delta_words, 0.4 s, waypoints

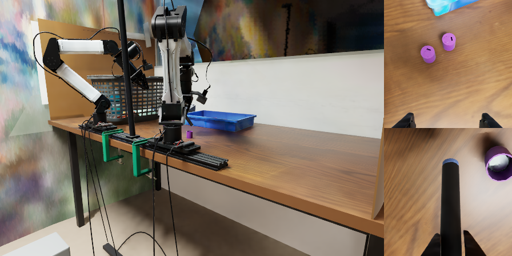R -33 133 1015, -2 99 15, -12 15 -98, 13. L -241 23 1181, 58 76 30, 46 0 -89, 40. Camera 242, 0 20 98, 100 0 0

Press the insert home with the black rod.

R right 4 down 31 away 37 tipnear 2 ccw 6 tipright 31 close 13 L right 0 tipaway 0 open 1
